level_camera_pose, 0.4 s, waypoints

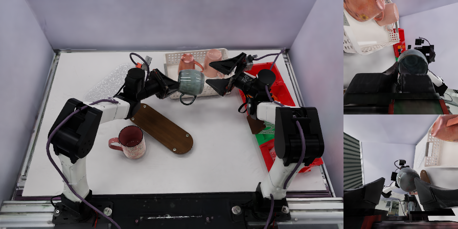R 145 719 607, -78 -4 62, 0 100 6, 91. L 28 785 602, 79 20 58, 30 -95 -8, 7. Camera 946, 0 86 52, 100 0 0
R536680402422496562500600506091 L507696401579520558530405492007

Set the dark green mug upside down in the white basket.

R535679402422495562499600506092 L508688401581509558523404482000
